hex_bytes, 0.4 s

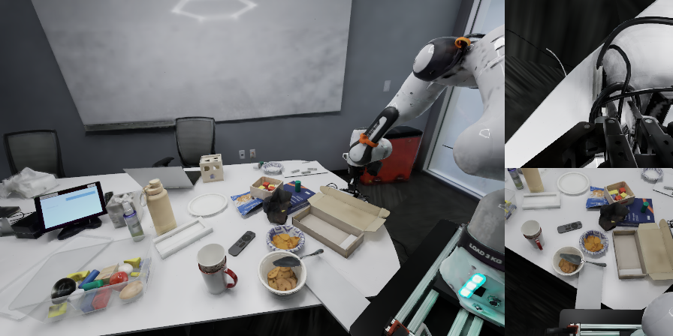R 482 599 918, 0 100 1, -64 0 -76, 16. Camera 626, -3 41 91, 100 7 0

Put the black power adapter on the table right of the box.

8018037FC800800800D42
